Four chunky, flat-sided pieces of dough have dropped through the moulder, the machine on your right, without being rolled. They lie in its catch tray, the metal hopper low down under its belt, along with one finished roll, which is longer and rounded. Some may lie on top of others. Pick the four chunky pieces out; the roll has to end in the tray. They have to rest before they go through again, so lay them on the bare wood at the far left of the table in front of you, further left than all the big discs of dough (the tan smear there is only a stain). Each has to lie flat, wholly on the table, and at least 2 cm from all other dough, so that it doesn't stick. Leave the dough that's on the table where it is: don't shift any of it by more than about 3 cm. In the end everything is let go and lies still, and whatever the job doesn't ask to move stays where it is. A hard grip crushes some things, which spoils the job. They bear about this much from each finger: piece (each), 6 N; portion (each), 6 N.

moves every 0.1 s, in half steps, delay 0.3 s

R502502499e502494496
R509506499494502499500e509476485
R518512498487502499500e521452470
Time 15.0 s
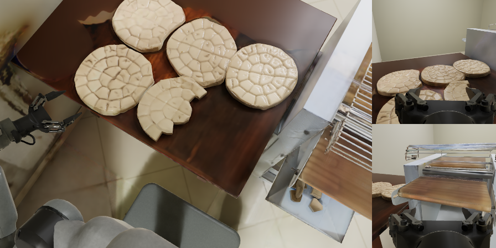C572 R612745233515527595599503483090e517741125 L418747348576528558561500420089e382763228

R520518501482502497500e533426460
R525526505476502496500e546402454
R523538509472502497500e556384454
R519550514468500499500e571370462
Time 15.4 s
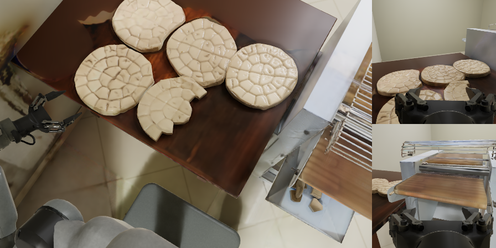C572 R615746232518531593598501481090e520735122 L418747348576528558561500420089e382763228

R512564519468498502500e584360475
R503580524469498503500e594358492
R493596523468498506500e601364509
R477612520466498510500e607376526
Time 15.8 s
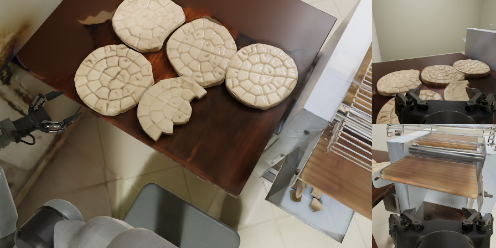C572 R621753234522547585597496477090e530713115 L418747348576528558561500420089e382763228

R465622513467498512500e608392542
R453626504470500512500e605410552
R445626492471502514500e599430558
R440622484474500515500e590450559
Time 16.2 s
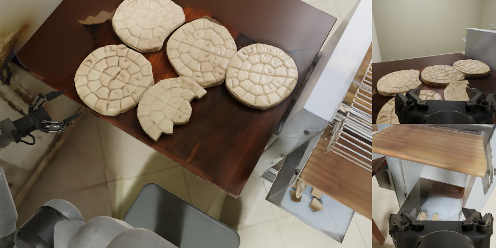C572 R622771237522564573597494476090e549689116 L418747348576528558561500420089e382763228

R441610478478500514500e579468556
R445592474481502512500e562482548
R455570474484502508500e545490537
R467544486490502506500e528496522
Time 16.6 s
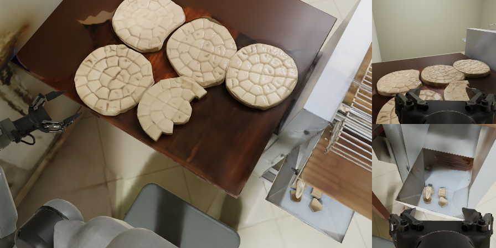C572 R614794235518578560597497474090e567676126 L418747348576528558561500420089e382763228

R481518496e514500510
R493504500
hold
hold
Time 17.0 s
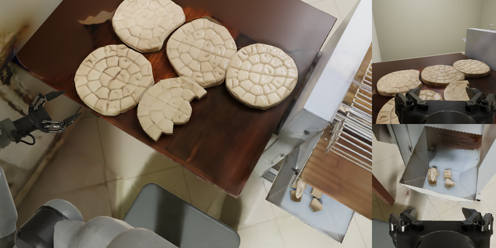C572 R607806231515584552596499473090e575673133 L418747348576528558561500420089e382763228

hold
R502522522498504501468
R504544540496508500468
R498538537497504502477
R497540540496504505493
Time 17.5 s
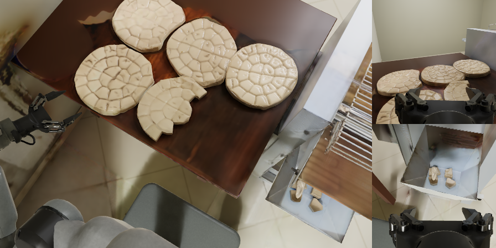C572 R607807231516584552596500472086e576674134 L418747348576528558561500420089e382763228

R508550542495508503500
R503556557495506503500
R498542542497504502500
R504540540497504502500
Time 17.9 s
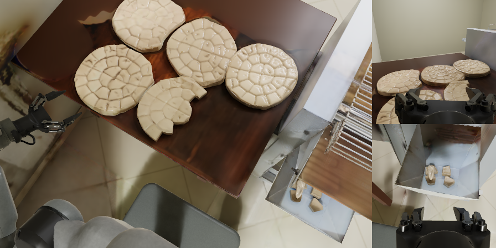C572 R608814238518586548594500466059e584681140 L418747348576528558561500420089e382763228

R513548542494508502500
R516556554494508502500
R506540543497504502500
R512540540
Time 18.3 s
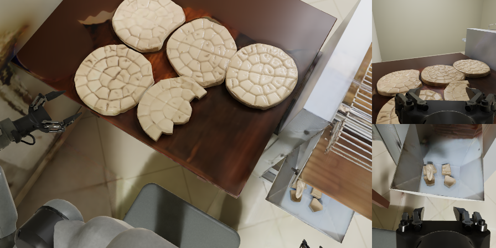C572 R610823246519587545592500461059e593689149 L418747348576528558561500420089e382763228

R521546544
R525554550
R514540536
R517540534
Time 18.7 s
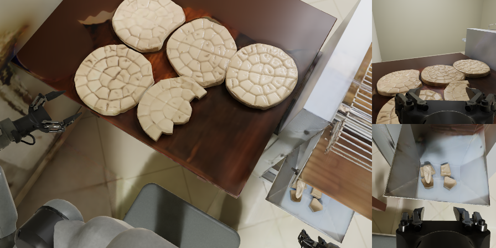C572 R613832254520589542591500458059e599697160 L418747348576528558561500420089e382763228

R527546538
R534552545502496499500
R522536534
R525538532
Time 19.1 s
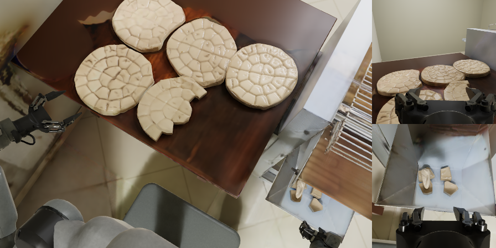C572 R617840262520589542591500458059e603703169 L418747348576528558561500420089e382763228

R533544536502496499500
R541548545
R527536530
R526534533500496500500
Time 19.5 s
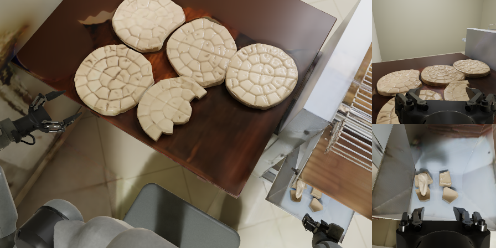C572 R623848269519588544591500459059e605709178 L418747348576528558561500420089e382763228

R532542539
R545548545501498497500
R529534534
R522536534502496499500
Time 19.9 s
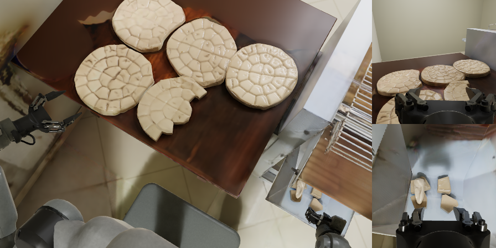C572 R629856276518588545592500462059e605715187 L418747348576528558561500420089e382763228

R523542533
R525542532
R517536530
R510522520
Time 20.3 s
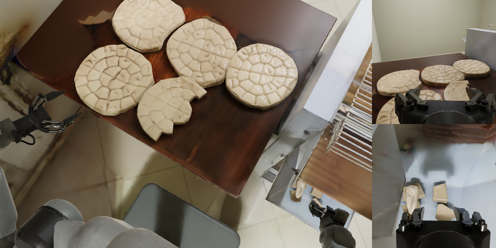C572 R636863283518587546593500463059e604722196 L418747348576528558561500420089e382763228

R507520515
R506520513
R505520511
R502516511
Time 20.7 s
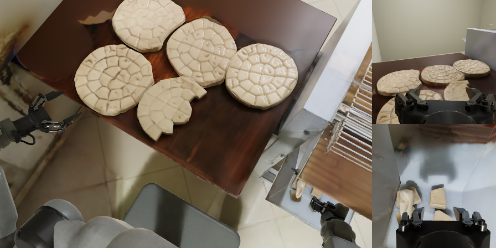C572 R639869287518587546593500463059e601728204 L418747348576528558561500420089e382763228

R503512508
R503510508
R503512508
R503512508
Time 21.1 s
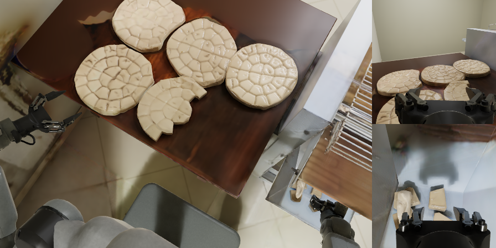C572 R640873289518587546593499463059e599731207 L418747348576528558561500420089e382763228

R500510507
R500504504
hold
hold
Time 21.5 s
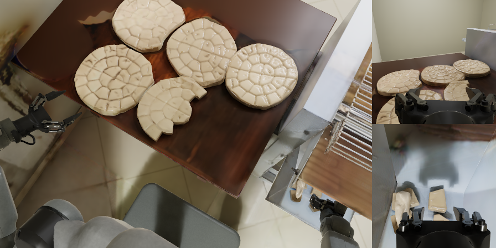C572 R641875290519587546593499463059e598733209 L418747348576528558561500420089e382763228

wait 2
R503518512500498496500
R505538523499498491500
R498550527497498492500
R495550525497498492500
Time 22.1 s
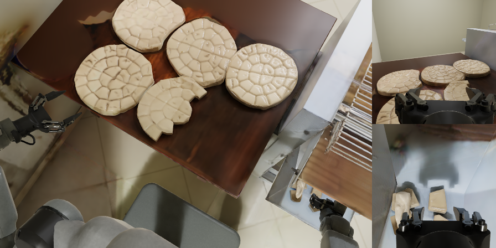C572 R642875291519587546593499463059e597735210 L418747348576528558561500420089e382763228

R501540521
R499534517
R504530514
R504528514
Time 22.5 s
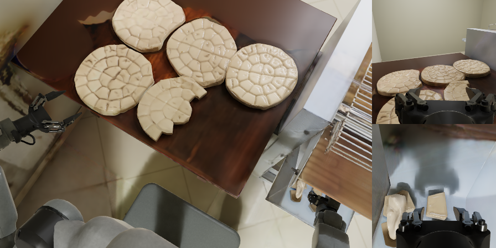C572 R643883295524586545593493464059e590743218 L418747348576528558561500420089e382763228

R499520510498500501495
R496510505498500501495
R498502501500500500495
R501500497500500500495
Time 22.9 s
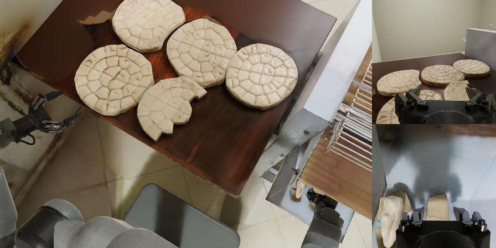C572 R644888298523586545593493465058e581751225 L418747348576528558561500420089e382763228

R501500497499500498495
R505500497499500498495
R503498501500500500495
R503498501500500500495
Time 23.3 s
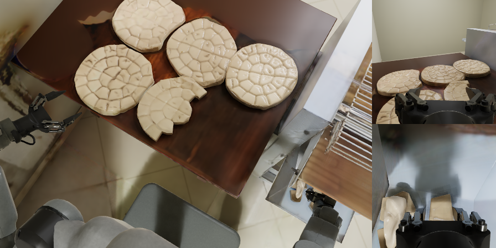C572 R643889298523586545593493465052e578753227 L418747348576528558561500420089e382763228

R496502500500500500495
R498502501500500500495
R502500499500500500495
R500500500500500500495
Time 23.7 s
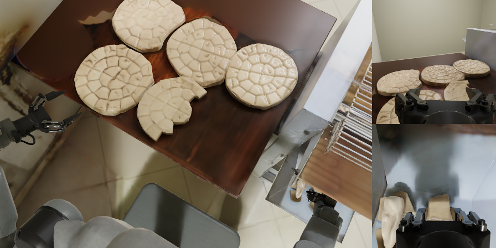C572 R644889298523586545593493465045e578753227 L418747348576528558561500420089e382763228

R497502499500500500495
R500500500500500500495
R498500501500500500495
R500500500500500500495
